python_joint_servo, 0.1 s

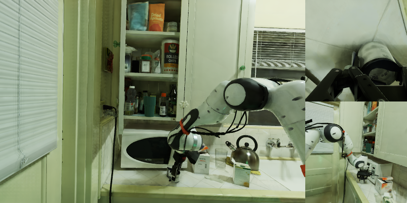R joints 5 29 -4 -111 16 149 -51, 656 24 26, 14 11 -98, -62 78 0, 53. Camera -80 524 511, 91 -41 -4, -41 -91 4
arm.servo_j([0.079, 0.511, -0.063, -1.945, 0.284, 2.603, -0.884])
arm.gripper.move(0.053)

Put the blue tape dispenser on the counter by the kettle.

arm.servo_j([0.096, 0.456, -0.083, -1.950, 0.257, 2.550, -0.857])
arm.gripper.move(0.012)
